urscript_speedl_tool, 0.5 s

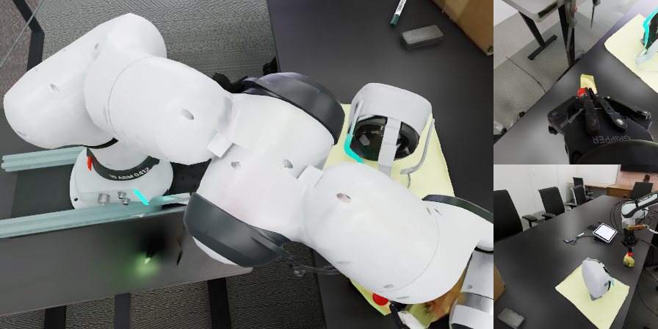R 293 847 143, -44 82 37, 65 1 76, 0. Camera 955, 0 89 46, 100 -1 0

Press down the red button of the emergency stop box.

speedl(in_tool([-0.005, -0.003, 0.026, 0.00, 0.00, 0.00]), a=5)
rq_move(255)
